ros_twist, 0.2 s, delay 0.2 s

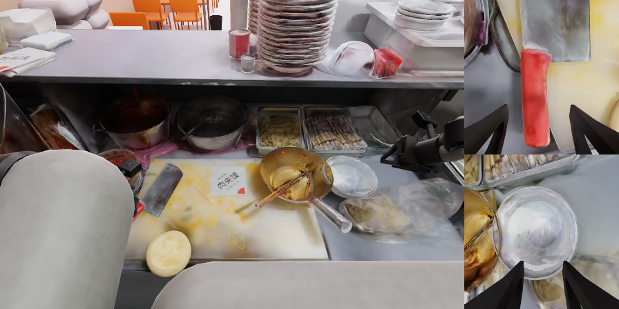R 479 -366 174, 48 24 -84, -11 -94 -33, 35. L 385 350 89, 27 -2 -96, -38 -92 -8, 56. Base. Camera 62 61 633, 70 0 -72, 0 -100 0

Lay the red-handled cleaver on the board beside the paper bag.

right_twist: {linear: {x: 0.000, y: 0.000, z: 0.000}, angular: {x: 0.00, y: 0.00, z: 0.00}}
right_gripper: {position: 0.036}
left_twist: {linear: {x: 0.000, y: 0.004, z: 0.000}, angular: {x: 0.00, y: 0.00, z: 0.03}}
left_gripper: {position: 0.057}
cmd_vel: {linear: {x: 0.000, y: 0.000}, angular: {z: 0.00}}
